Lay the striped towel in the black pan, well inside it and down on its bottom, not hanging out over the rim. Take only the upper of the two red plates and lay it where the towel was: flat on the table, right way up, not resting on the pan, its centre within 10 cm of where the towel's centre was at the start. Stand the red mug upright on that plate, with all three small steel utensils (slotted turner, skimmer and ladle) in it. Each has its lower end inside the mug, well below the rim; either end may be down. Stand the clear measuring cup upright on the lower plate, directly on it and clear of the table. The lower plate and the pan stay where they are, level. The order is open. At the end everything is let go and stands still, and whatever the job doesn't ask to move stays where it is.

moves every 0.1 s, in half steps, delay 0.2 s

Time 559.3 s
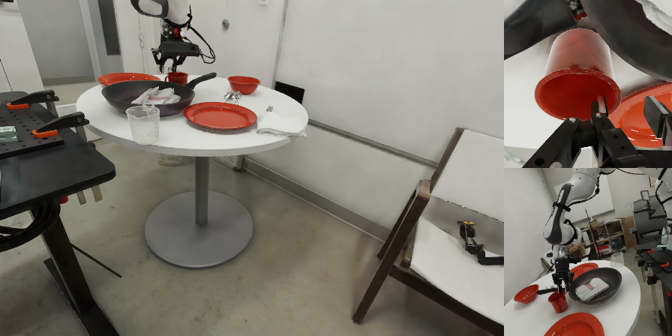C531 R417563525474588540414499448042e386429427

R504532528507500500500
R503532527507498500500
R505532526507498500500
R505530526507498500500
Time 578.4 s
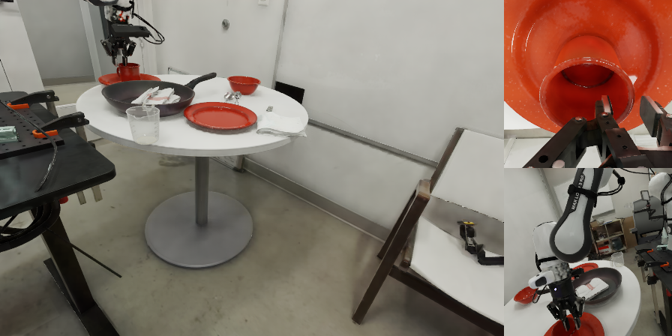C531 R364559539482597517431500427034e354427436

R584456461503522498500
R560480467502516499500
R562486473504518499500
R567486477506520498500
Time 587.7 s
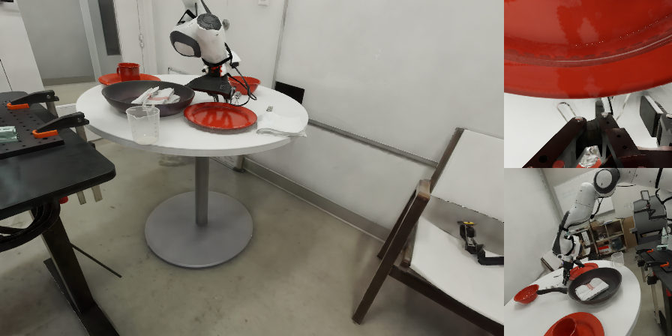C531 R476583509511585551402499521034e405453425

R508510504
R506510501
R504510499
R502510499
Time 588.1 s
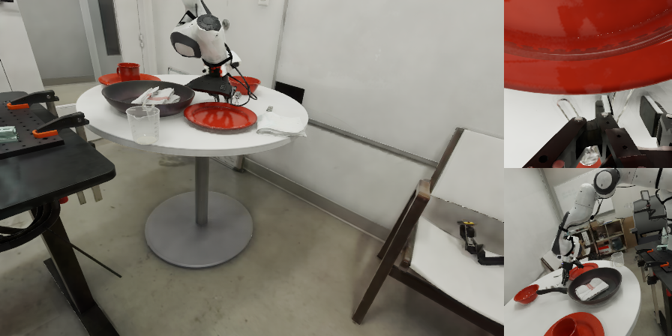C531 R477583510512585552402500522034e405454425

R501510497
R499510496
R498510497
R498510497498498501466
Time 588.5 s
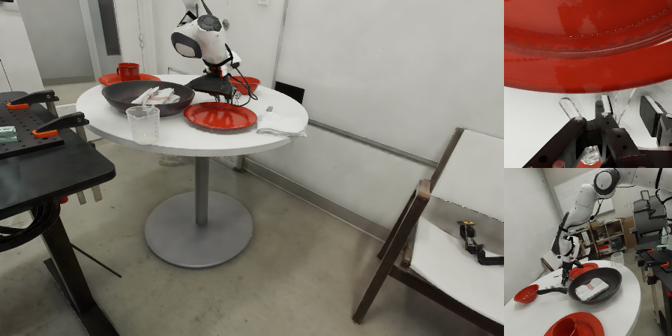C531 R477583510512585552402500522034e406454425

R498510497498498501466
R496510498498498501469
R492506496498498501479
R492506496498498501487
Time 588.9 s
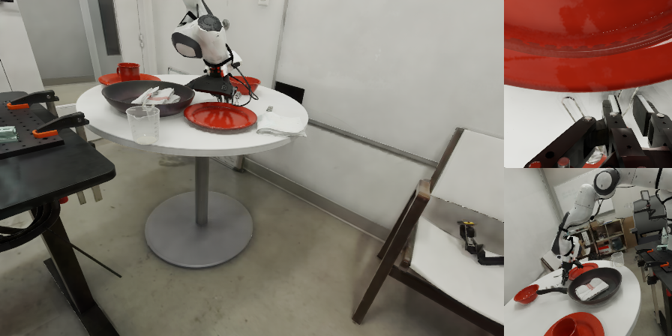C531 R478583510512584552402500522013e406454425

R491506494498498501487
R491506494498498501487
R491506494
R491506494
R491506494
R491506494
R491506494
R491506494
R491506494
R491506494
R491506494
R491506494
R491506494
R491506494
R492474496
R492440496
R491404497498500504490
R486370497
R454350499492504517490
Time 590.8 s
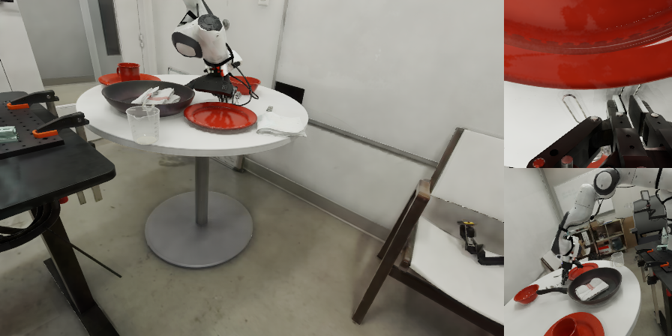C531 R479580511513584553402501522013e405451425

R421342500489510527490
R421382490488510525490
R403388488484514530490
R391392484481518537490
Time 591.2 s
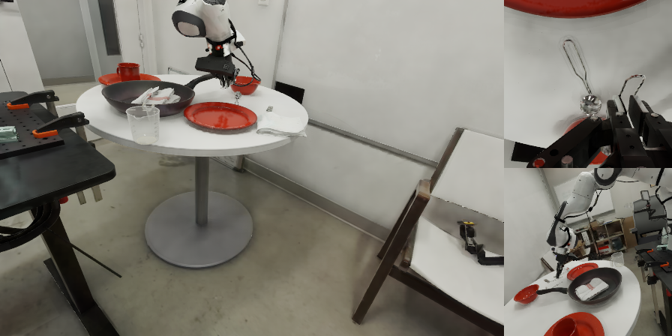C531 R476561516510585552403496525013e399441426

R376394487477524544490
R363392493475528545490
R365410492474528544490
R373430486473528542490
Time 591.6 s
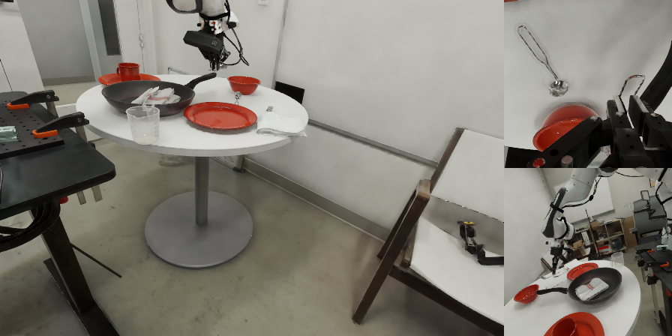C531 R462548520499589546408482533013e389431426

R395450479476526535490
R402464476474526534490
R403470478473526535490
R411472478473524532490
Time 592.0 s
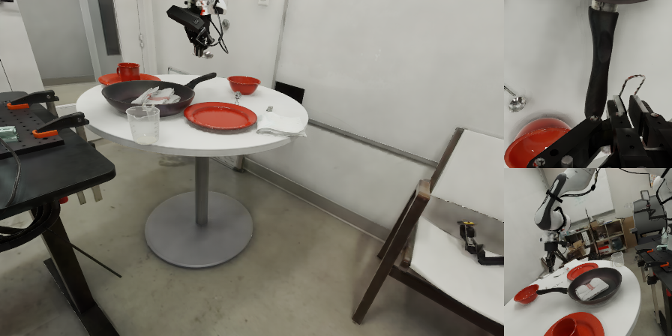C531 R446541525488591539416469545013e381425427

R409470486473524532490
R408468492472526531490
R418468492473524528490
R416468493473524528490
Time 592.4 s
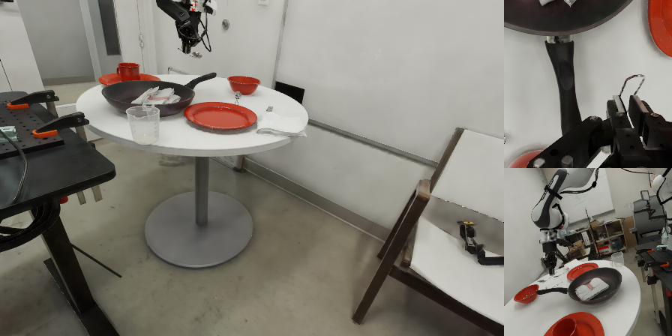C531 R433540527477592533427462556013e378424428

R413468496468524528490
R423472493472524526490
R423472496469524526490
R421476497466524525490
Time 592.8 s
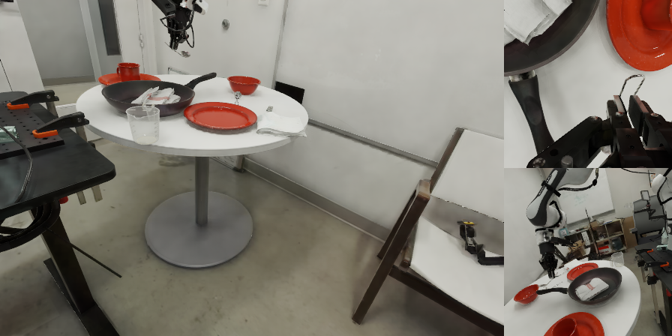C531 R419538530467591527438458567013e375424429

R428478497468522524490
R426482501465522523490
R422484502462524523490
R429484502464522522490
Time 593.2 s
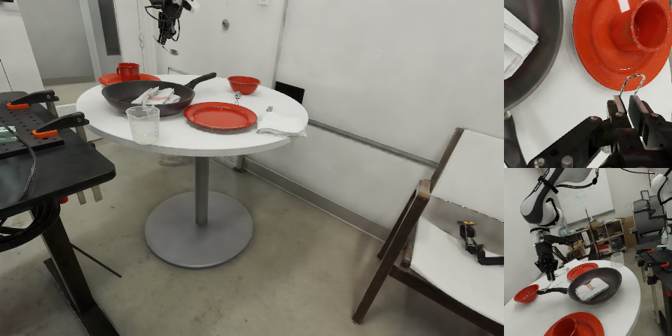C531 R407535532458588521450458576013e373425430

R424484505464522522490
R421484507462522523490
R428486504464522522490
R426486508463522520490
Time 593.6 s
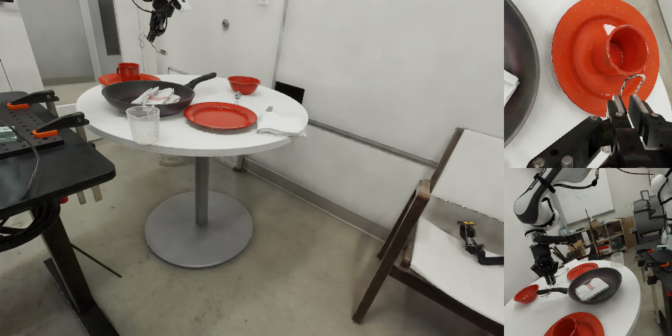C531 R395535535450585513462464585013e372427433

R420488510461524521490
R426486511464522522490
R421488512461522521490e504536521
R424490512461520521490
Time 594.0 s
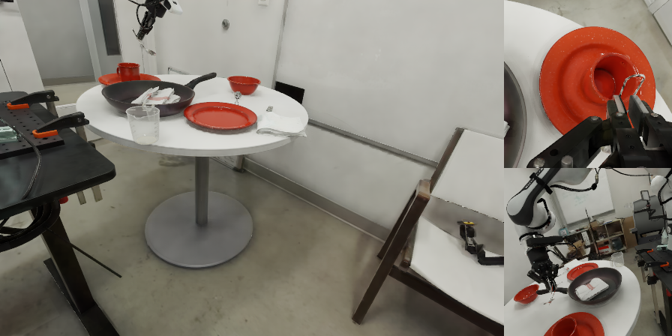C531 R383535538442581506473473592013e371432436

R430488511463520520490
R456488503470514513490
R464488500472514512490
R470486498473512511490
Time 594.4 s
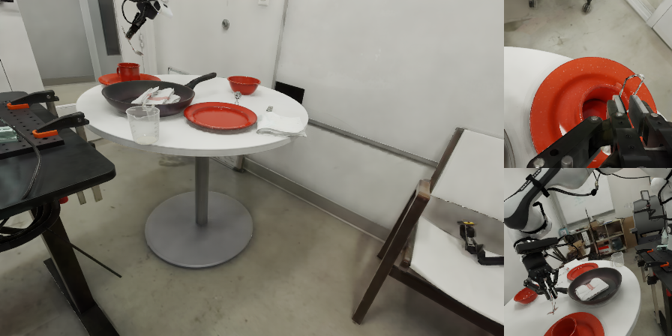C531 R372535542435576501482483597013e371437439

R467484498474512512490
R472484497478510510490
R475484495478510507490
R478484493478508507490
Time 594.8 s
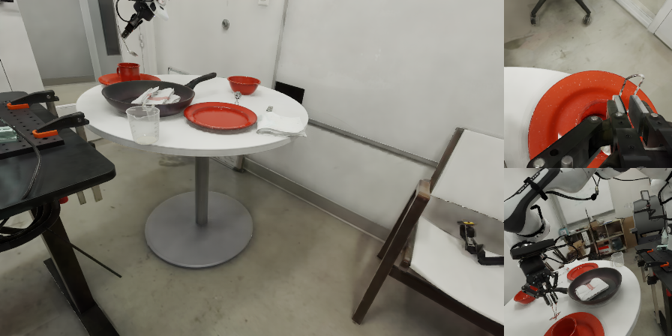C531 R367536543432573498486489598013e371441441

R480482492478508507490
R480484492480508506490
R481484493480508506490
R486484490482506505490
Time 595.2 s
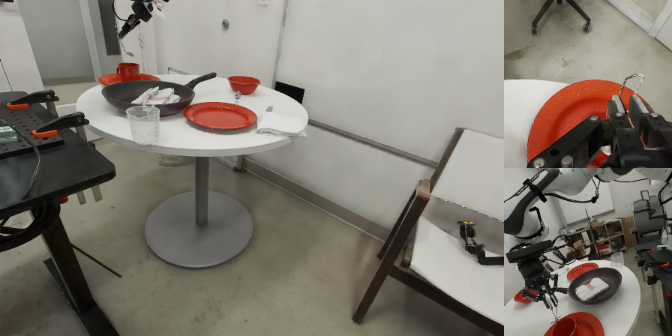C531 R364536544430571497488493599013e371443442

R492482488483504504490
R496482486485504503490
R498482487487504502490
R499482484487504502490
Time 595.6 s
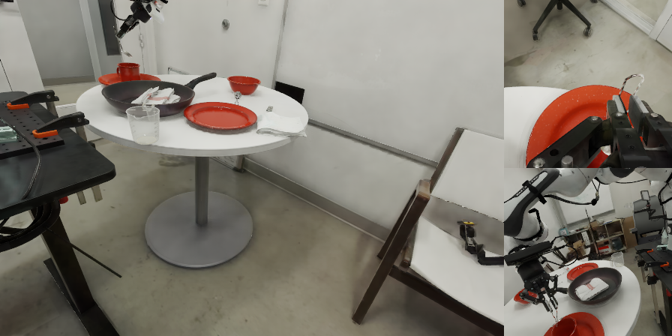C531 R362536545429570496489495599013e371445443

R499480484487504502490
R501484487488504501490
R503488491492502498490
R504494492
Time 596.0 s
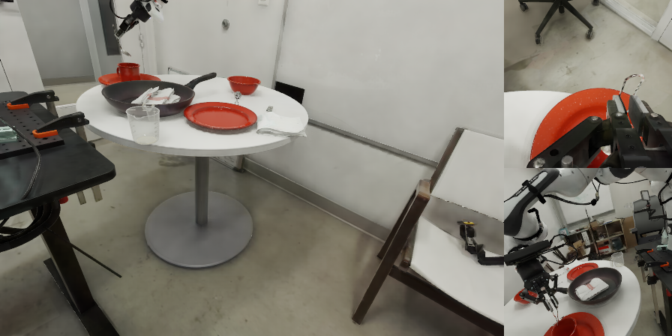C531 R361535544428569494491498600013e371445443

R503498493
R501500494
R501502494
R501502494
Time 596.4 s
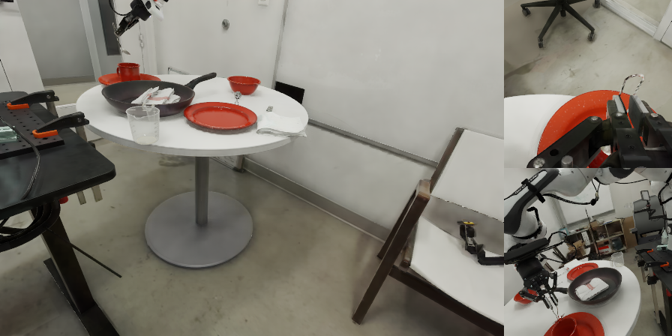C531 R362534544428569494492500600013e371445443

R499500496
hold
hold
hold
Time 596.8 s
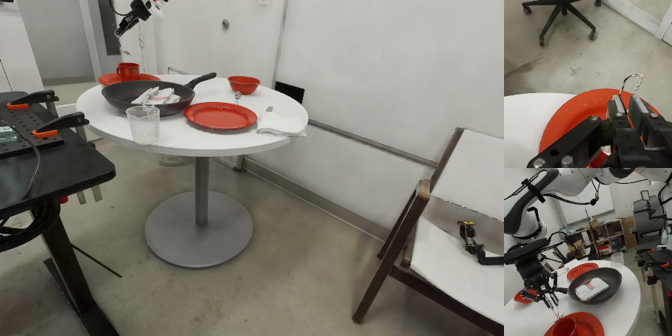C531 R362534543428569493491501600013e371445443

hold
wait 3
R502530506
R504558514
R507560517
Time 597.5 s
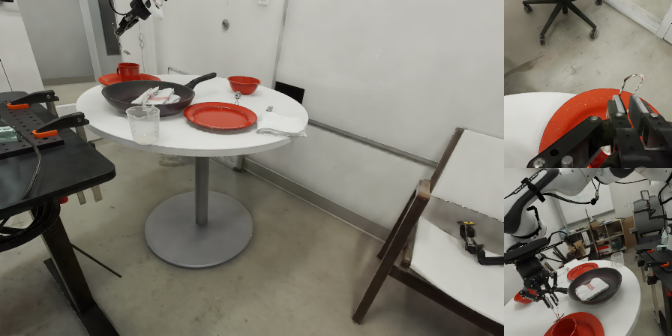C531 R362534543429570493491501600013e371445443

R510578522
R513580527
R516578531506502501490
R514570529508500502490
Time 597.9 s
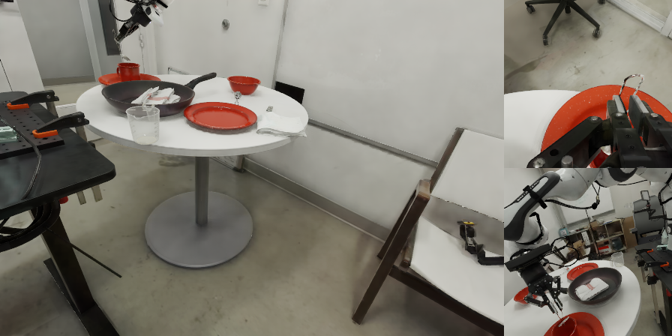C531 R362542542429569491491504600013e371449444

R512560528508500502490
R508550526508500502490
R506540527509500503490
R503534527509500503490
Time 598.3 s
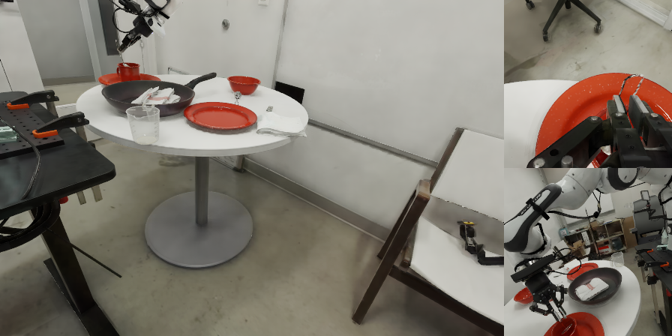C531 R363551542429570490491505599013e372455446

R503532527509500503490
R503530527509500503490
R503530527509500503490
R502524525509500503490
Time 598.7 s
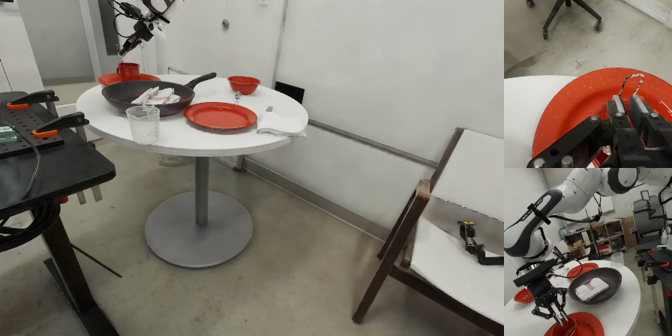C531 R363554542429570490491505599013e372457446

R500520522509500503490
R501514523511502502490
R501512523511502502490
R500512522509502503490
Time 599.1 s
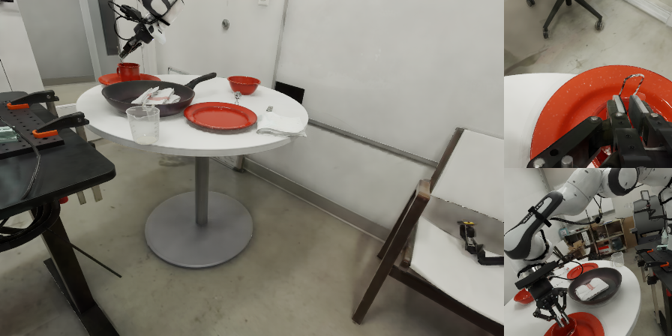C531 R363556542429570490491505599013e372458446

R498510518508500504490
R498510518508500504490
R499510517508500504490
R503508515507502503490
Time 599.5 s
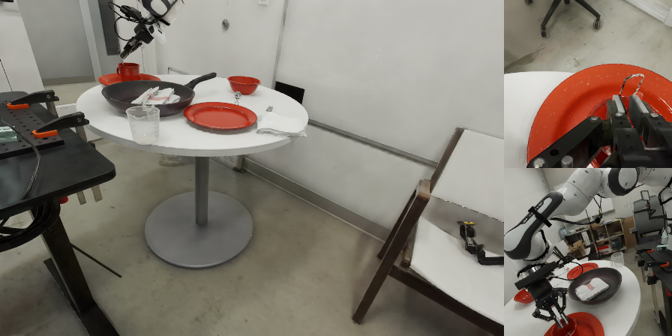C531 R363556543429570491491503600013e372459446

R502504511
R500500507
R499498506
R499498503
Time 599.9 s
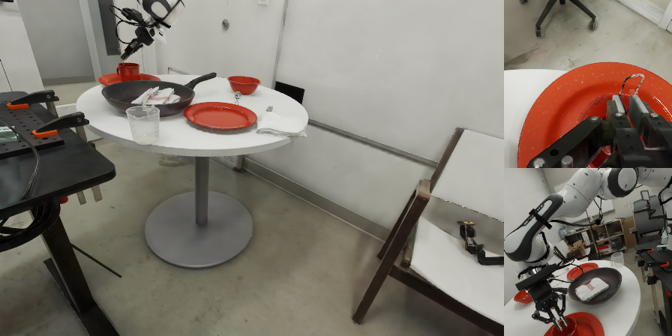C531 R363557544428570494492500600013e373460447

R498498501
hold
hold
hold
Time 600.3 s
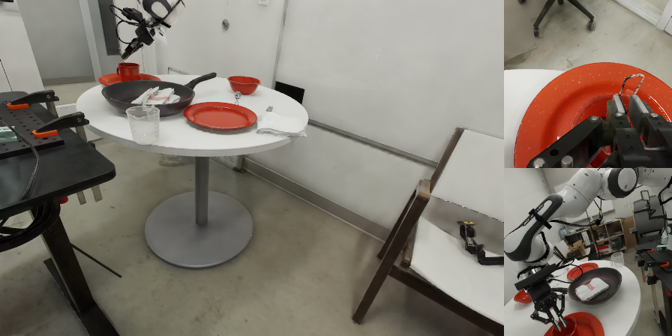C531 R363557545428570494491500600013e373460447

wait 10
R501500497498500501522
R501500497498500501522
R501500497498500501521
R501500497498498501512
hold
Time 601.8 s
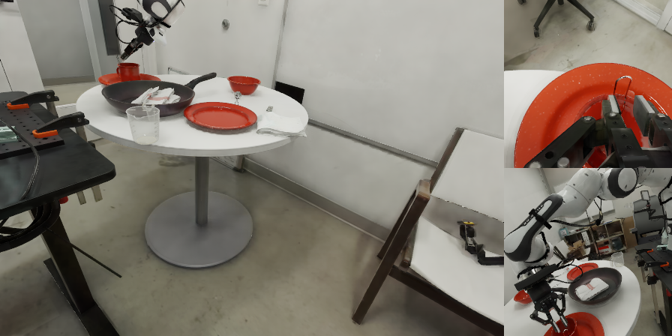C531 R363557545428570494492500600031e373460447

hold
hold
R504500502
R504500502
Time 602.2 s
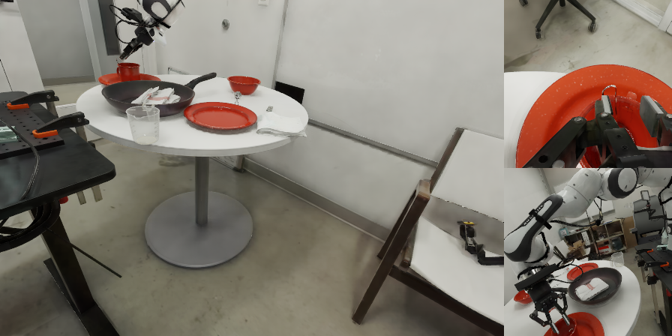C531 R363557545428569493491501600034e373461447

hold
hold
hold
hold
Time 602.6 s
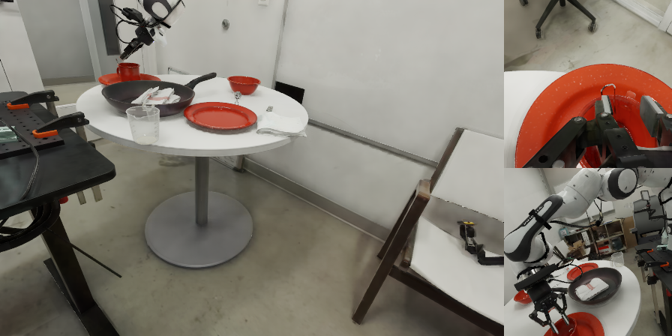C531 R363557545428569493491501600034e373462447

hold
R514474500
R529450500
R538410499502500499500
